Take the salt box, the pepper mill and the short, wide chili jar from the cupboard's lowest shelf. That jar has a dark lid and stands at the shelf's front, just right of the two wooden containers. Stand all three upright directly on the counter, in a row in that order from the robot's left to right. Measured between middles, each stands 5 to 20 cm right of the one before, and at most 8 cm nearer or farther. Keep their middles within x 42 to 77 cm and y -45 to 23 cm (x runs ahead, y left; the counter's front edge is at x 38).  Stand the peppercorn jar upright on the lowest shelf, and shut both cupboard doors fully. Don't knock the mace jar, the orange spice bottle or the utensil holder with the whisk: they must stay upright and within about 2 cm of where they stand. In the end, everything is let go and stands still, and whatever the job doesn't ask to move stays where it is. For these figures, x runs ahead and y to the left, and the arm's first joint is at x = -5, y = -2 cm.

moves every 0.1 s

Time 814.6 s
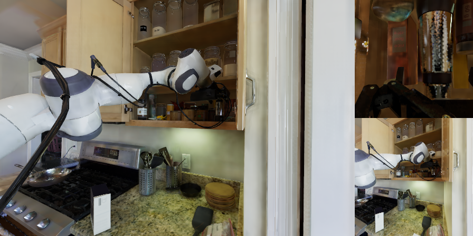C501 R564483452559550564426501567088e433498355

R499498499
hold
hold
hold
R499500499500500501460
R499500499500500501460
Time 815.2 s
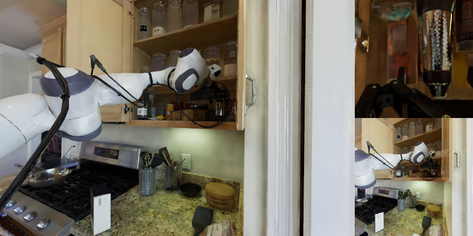C501 R564483451559550564426500567080e433498355

R499500499500500501460
R500500499500500500460
R500499499500500500460
R500499499500500500460
R500499499500500500460
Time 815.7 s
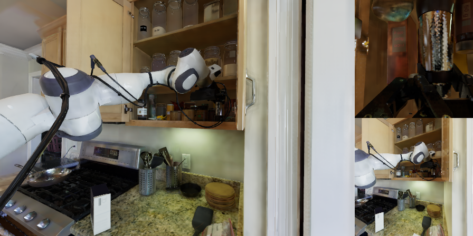C501 R564483451558550564426500568039e433498355

R500499499500500500461
R500500500500500500461
R500500500500500500461
hold
R500499500
R500500500
R500500500
R500500500
R500500500
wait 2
R499490498
R499480497
R493476485
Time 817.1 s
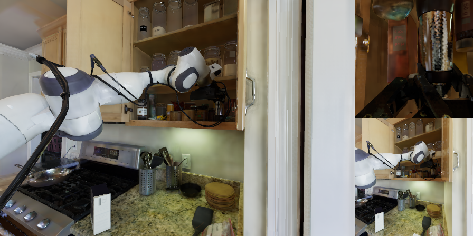C501 R564482451558550564426500568039e433498354

R487474473
R484479470
R479488463
R475497458
R474503453
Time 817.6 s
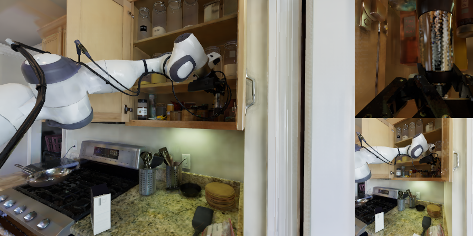C501 R561473442559550563427500568039e425490353

R478506461
R475510462500498500490e453462481
R472512461500497500490e453461474
R468513458500496499490
R472510467501496499490
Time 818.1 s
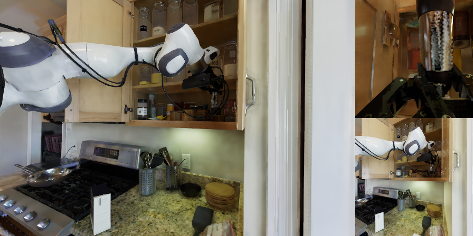C501 R552474427557552564425501567039e409478348

R468518477502493499490
R465527487501491499490
R461533491501489499490
R469526494501491499490
R469526497502490498490e484478465
